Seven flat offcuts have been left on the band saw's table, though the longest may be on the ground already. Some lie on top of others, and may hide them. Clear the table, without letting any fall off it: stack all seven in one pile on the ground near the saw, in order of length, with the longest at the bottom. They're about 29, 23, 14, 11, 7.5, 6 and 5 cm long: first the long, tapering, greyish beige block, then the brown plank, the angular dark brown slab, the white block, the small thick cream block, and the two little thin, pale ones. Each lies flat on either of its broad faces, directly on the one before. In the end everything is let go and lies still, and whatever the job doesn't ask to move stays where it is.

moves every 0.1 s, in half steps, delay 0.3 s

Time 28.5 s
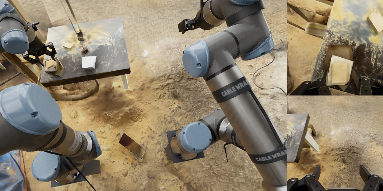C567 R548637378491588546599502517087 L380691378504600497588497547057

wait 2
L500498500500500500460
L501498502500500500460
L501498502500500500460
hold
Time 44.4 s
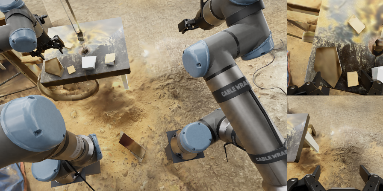C567 R548637378491588546599502517087 L385684383498600505592500538087

L487500501
L494500500
hold
hold
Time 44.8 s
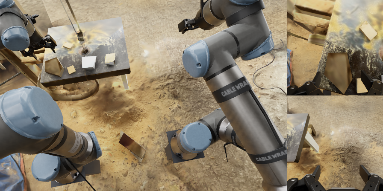C567 R548637378491588546599502517087 L378684384497600504591501541087

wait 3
L503528501
L501554502
L501578502
L501594502
L501592502
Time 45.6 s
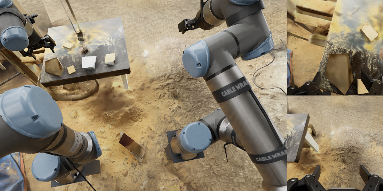C567 R548637378491588546599502517087 L377685384498600505591500541087

L501590502
L501578502
L501568502
L502548499
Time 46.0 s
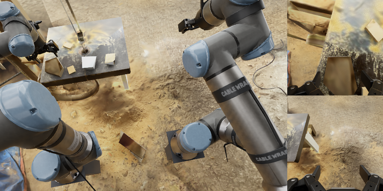C567 R548637378491588546599502517087 L377695385498600505591500541087

L502532499
L502518499
L504510499
L504506499
